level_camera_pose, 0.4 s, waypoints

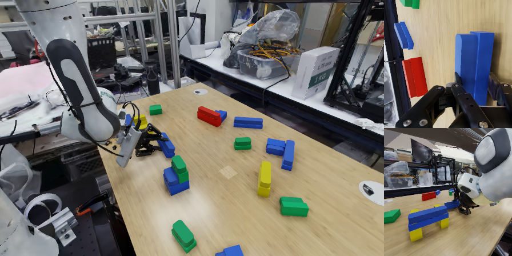R -137 480 609, 74 56 36, -51 83 -24, 38. Camera 508, -3 56 83, 100 5 0
R466620402574556536449583476038

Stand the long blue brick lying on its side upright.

R462619400567567532439574472053
